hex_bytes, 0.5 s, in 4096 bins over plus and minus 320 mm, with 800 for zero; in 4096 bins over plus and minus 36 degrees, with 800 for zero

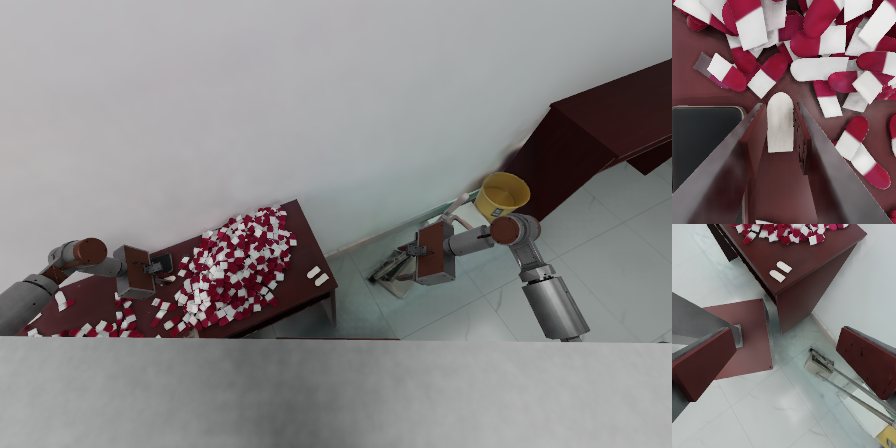R 185 775 324, -56 82 10, 18 1 98, 84. L -573 931 334, 31 94 16, 43 1 -90, 21. Base. Camera 974, 0 86 51, 100 1 0

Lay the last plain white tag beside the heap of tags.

800800800800800800000B168567328058118F9C6E800800805
